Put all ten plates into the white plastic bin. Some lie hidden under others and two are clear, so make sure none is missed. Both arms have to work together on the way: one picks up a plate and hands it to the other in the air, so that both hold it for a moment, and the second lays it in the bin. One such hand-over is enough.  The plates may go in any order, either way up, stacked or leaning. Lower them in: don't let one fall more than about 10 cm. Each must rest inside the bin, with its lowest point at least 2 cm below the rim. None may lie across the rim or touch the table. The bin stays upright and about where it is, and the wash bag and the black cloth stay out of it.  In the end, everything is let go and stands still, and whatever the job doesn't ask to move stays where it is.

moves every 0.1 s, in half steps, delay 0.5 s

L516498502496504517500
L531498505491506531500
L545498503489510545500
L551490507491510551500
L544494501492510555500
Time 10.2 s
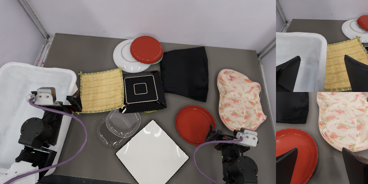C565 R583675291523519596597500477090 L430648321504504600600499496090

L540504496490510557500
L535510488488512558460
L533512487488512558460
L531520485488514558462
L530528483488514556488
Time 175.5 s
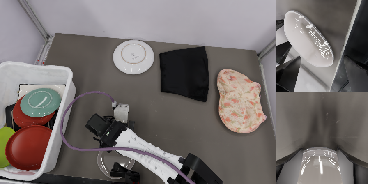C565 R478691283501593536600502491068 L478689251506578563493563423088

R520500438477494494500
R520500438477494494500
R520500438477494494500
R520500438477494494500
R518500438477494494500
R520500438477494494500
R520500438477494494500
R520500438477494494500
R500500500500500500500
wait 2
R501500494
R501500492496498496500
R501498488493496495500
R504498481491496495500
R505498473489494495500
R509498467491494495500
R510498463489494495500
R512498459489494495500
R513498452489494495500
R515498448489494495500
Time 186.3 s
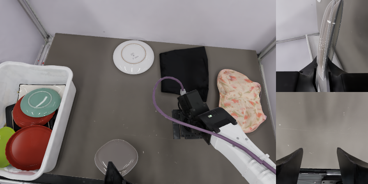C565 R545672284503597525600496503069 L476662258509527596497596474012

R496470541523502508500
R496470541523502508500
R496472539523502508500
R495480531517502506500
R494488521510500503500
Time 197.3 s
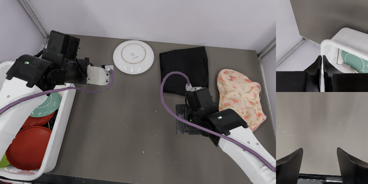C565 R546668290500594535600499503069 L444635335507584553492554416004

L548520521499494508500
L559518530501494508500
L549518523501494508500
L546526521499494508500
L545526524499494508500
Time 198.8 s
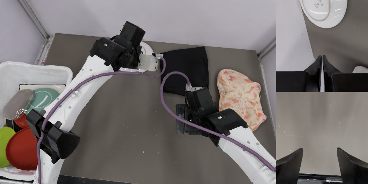C565 R546668290500594535600499503069 L484648358512582556486557419004

L530562559516510500500
L523558550512508501500
L515564551512508501500
L513562547510508499500
L509560547512506499500
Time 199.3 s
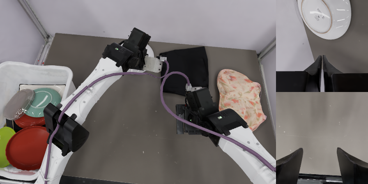C565 R546668290500594535600499503069 L488657365514580558484560421004

L502564542508504501500
L499560532506504501500
L500552524
L498542518
L498538516
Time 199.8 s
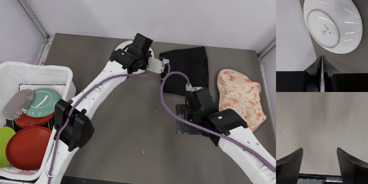C565 R546668290500594535600499503069 L494666373519575563480566427004

L495536515
L495530515
L495522515
L496516517
L497510514
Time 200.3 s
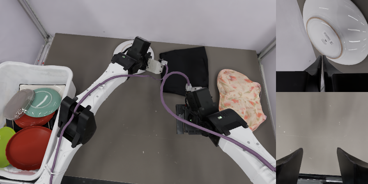C565 R546668290500594535600499503069 L495674378521573565478568430004

L497508512
L495506509
L495504507
L495504507
L495504507
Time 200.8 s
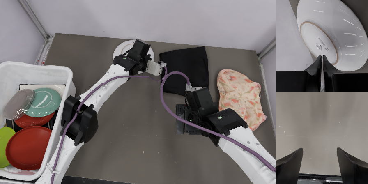C565 R546668290500594535600499503069 L495679380521574564477567430004

L495504507
L494504505
L496500502
hold
hold
hold
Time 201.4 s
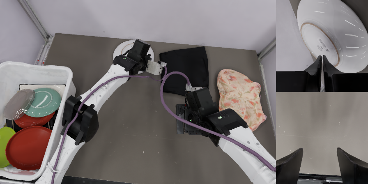C565 R546668290500594535600499503069 L495680380521573564478568430004

L498502500
L498508502
L498512500
L498520498
L497526494
L495534490
L493540487494500505500
L495534486494500505500
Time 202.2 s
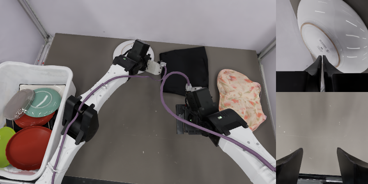C565 R546668290500594535600499503069 L495680381522573565478569431004

L496526484
L496524482
L497532472494500505500
L494532460488498505500
L495532448484500506500
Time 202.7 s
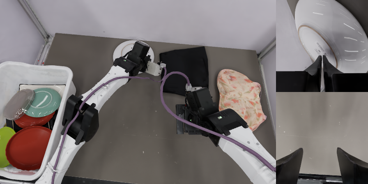C565 R546668290500594535600499503069 L495683381522573565478569431004

L494532438481500506500
L494530422477500508500
L495528410473500509500
L498528404473500509500
L500528400473500509500
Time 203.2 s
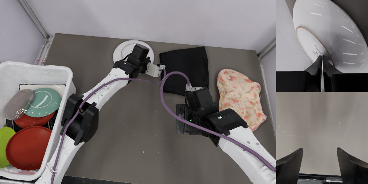C565 R546668290500594535600499503069 L495685382522570568479571433003

L501528395473500509500
L503528393471500509500
L503530391471500507500
L501530391471500507500
L498530388471502507500
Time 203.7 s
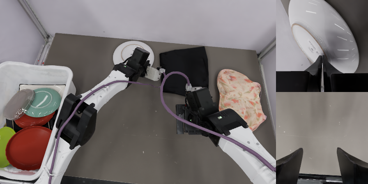C565 R546668290500594535600499503069 L494685376520572566478569431003

L498532388471502507500
L498530400473502507500
L498512424480500504500
L494506442484500502500
L494492458488500499500
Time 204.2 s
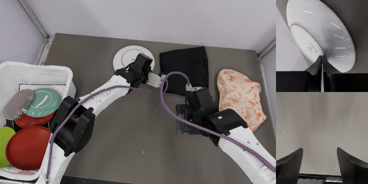C565 R546668290500594535600499503069 L495684366518575563478566428003

L495488466490500499500
L495484470492500499500
L495466472492500499500
L497450474492500499500
L498432480
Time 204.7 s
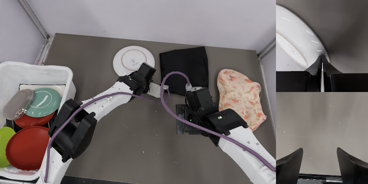C565 R546668290500594535600499503069 L495690355516582556475558422003

L503420490
L508412497
L508408499
L501424490496498496514
L494442479492494499514
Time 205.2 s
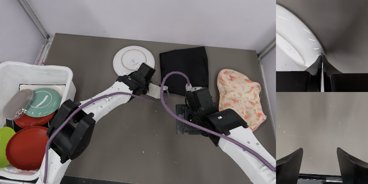C565 R546668290500594535600499503069 L494689353515584553474555421003

L487460471488492501523
L487468469486490501514
L487472471486490501523
L487478473486490501514
L485494471484490502523
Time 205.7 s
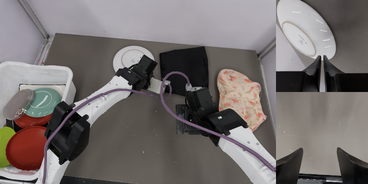C565 R546668290500594535600499503069 L495679354515584553475555420012

L483508470482490502514
L485514473484492502510
L488518479486492501514
L492520483488494501514
L492524485490494501510
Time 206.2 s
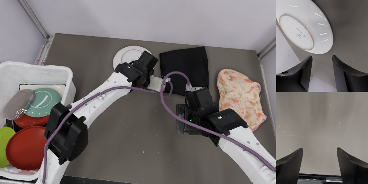C565 R546668290500594535600499503069 L493675351511587548478550416045

L492530485488494503500
L490534485488494503500
L490534485488496503500
L493530487490498503500
L495528486490498503500
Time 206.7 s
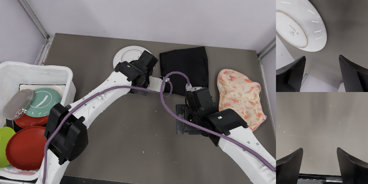C565 R546668290500594535600499503069 L491675349509589545482545413069

L495526486490498503500
L495526486490498503500
L495526486490498503500
L495524488492500503500
L497518492494500503500
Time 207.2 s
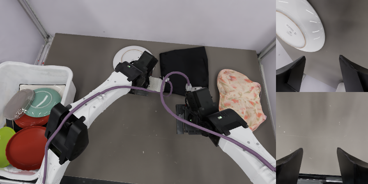C565 R546668290500594535600499503069 L491676348509590544483544412070

L497510494
L498504496
hold
hold
L495502511500504500500
L492502521500508502500
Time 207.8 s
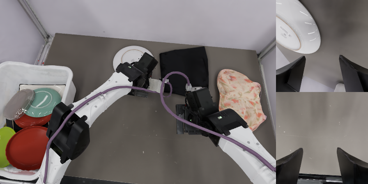C565 R546668290500594535600499503069 L490679347507591541483541410070

L491502531500512502500
L490500541502516502500
L493492547504518500500
L495484547504520500500
L502482536504516498500
L501484532504516500500
L503488526502516500500
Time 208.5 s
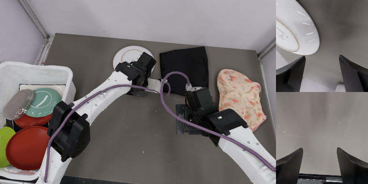C565 R546668290500594535600499503069 L489681348507592539482539410070

L503488526502514500500
L502488522504512500500
L498488522504510500500
L498488522504512500500
L499486526504512500500
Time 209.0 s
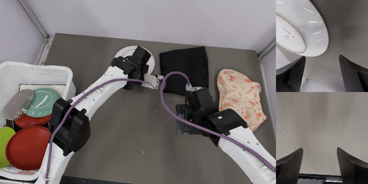C565 R546668290500594535600499503069 L487681354510592538476540411070

L499488528504512500500
L500486522504510500500
L501488514504508500500
L505486510502506500500
L505486510504506498500
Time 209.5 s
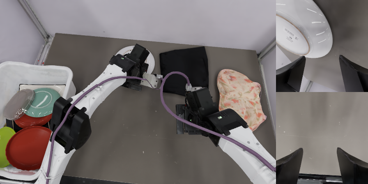C565 R546668290500594535600499503069 L487681357512592538472539413070

L505486510504506498500
L505488508504506500500
L503488508
L503488508
L503488506
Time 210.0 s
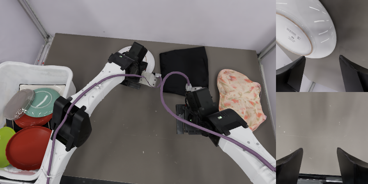C565 R546668290500594535600499503069 L486681359512592537470539413070

L503488506
L503488506
L503490506
L503490506
L500494504
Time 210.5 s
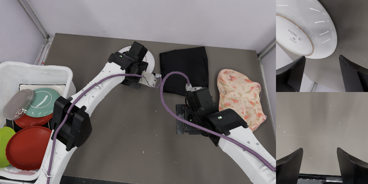C565 R546668290500594535600499503069 L486681359513592537467539414070

L500494502
hold
hold
hold
L500506500
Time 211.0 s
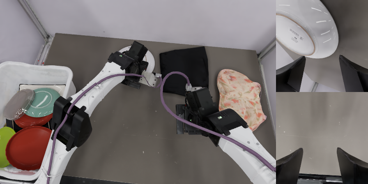C565 R546668290500594535600499503069 L487680360513592538467540414070

L498514498
L498522498
L495530492
L495526490
L495524492
L495518492
L497514494
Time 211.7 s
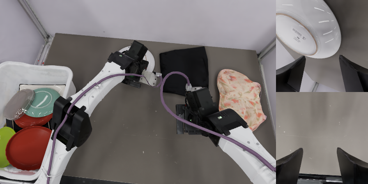C565 R546668290500594535600499503069 L487681361514591539468542415070

L495508494
L498504496
L497506494
L495510494
L495512492
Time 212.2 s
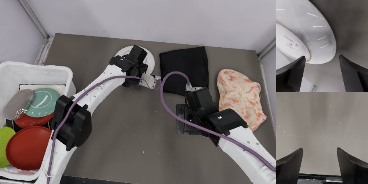C565 R546668290500594535600499503069 L487687360513592538467540414070

L495510492
L495510490
L495510490
L495510490
L493510489
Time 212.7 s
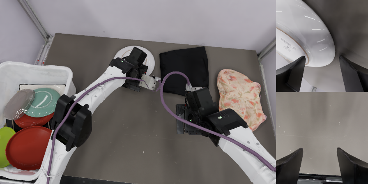C565 R546668290500594535600499503069 L487688360514591539467541415070

L493510489
L493510489
L495510488
L493510489
L493510489
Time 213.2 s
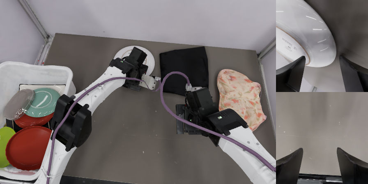C565 R546668290500594535600499503069 L487688361515591540468542415070

L493510491
L495510490
L495510490
L495510492
L495508492
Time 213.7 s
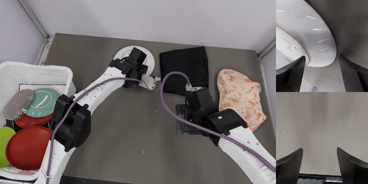C565 R546668290500594535600499503069 L487688361515590540468543416070

L495508494
L495508492
L495508492
L495508494
L495508494
L497508494
L497508494
L498506496
L498506496
L498506496
L498506496
L498506496
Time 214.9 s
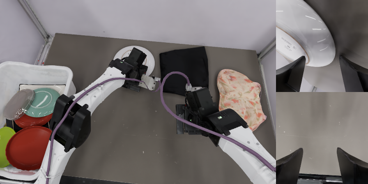C565 R546668290500594535600499503069 L487688360515590540468543416069

L498506496
L498506496
L498506496
L498506496
L498510500
L498512504
L499514508496498500500
L501516514
L506516521
L506518523
L506520523504498496494
L506520523503498494494
L506522521503498494490
L504524518504498496493
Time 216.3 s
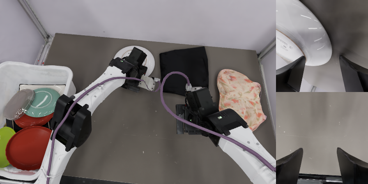C565 R546668290500594535600499503069 L486688359512592537466539414070

L504526516504500496487
L501528512502500496490
L501530510500500496460
L498532504498500498460
L496534498498500498460
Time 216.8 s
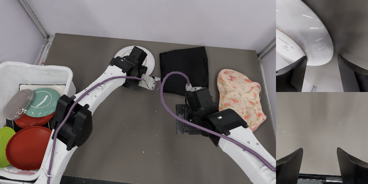C565 R546668290500594535600499503069 L486688360513592537467539414060

L495538492498500498482
L505526506509500491492
L504528504513500491500
L505524506517500488500
L509520511523500488500
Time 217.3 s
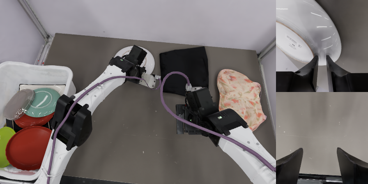C565 R546668290500594535600499503069 L486687361513591540467542415013

L517504524528500483500
L523494532532500481500
L528484535532500481500
L528478535532500481500
L526472538530500483500
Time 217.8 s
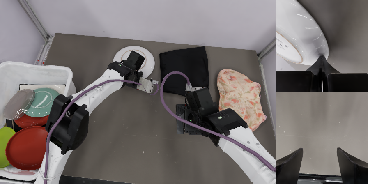C565 R546668290500594535600499503069 L484690357512591540466542416000

L526464536528500483500
L524454538524500483500
L524446536523502486500
L524434536523500486500
L526422536523502486500
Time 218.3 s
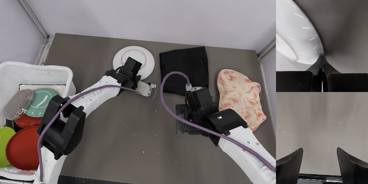C565 R546668290500594535600499503069 L482691356514587547468549419000

L526410536523502486500
L526394540524500483500
L531378545526502481500
L533364549528500481500
L536366553532500479500
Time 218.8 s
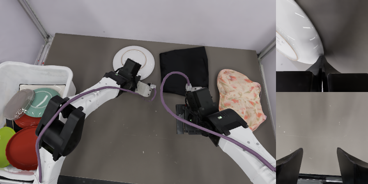C565 R546668290500594535600499503069 L482691356515586548469550420000

L538372554534502478500
L536384553534500478500
L536394555532500479500
L536396555532500479500
L536394557534500478500
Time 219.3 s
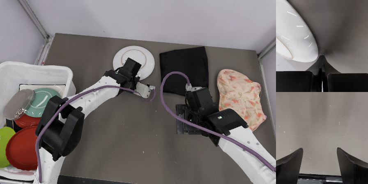C565 R546668290500594535600499503069 L481690354512589545467546417000

L536402553532500479500
L529422543528500481500
L524450536521500486500
L516484522513500491500
L509504513506502495500
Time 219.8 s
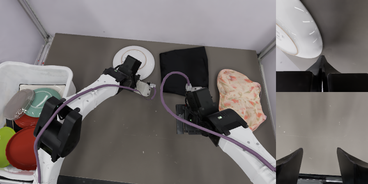C565 R546668290500594535600499503069 L481686355513588546468547418000

L505514508
L502518502
L500520496
L499522494
L497524494494500505500
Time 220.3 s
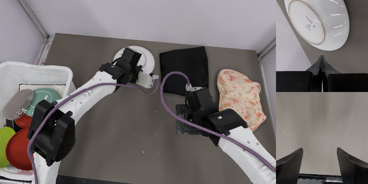C565 R546668290500594535600499503069 L485673361520579557473561426000

L497524492494500505500
L495522494494500505500
L495522494494500505500
L495520494
L495514494
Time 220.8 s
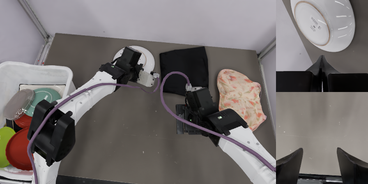C565 R546668290500594535600499503069 L486672362522578559473563427000

L496506496
L496500496
hold
hold
hold
hold
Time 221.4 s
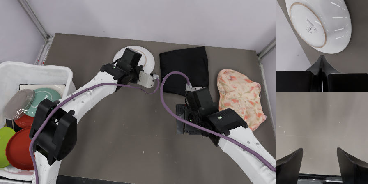C565 R546668290500594535600499503069 L486675361521579557473561426000

hold
L500496502
L500496502
L500496500
hold
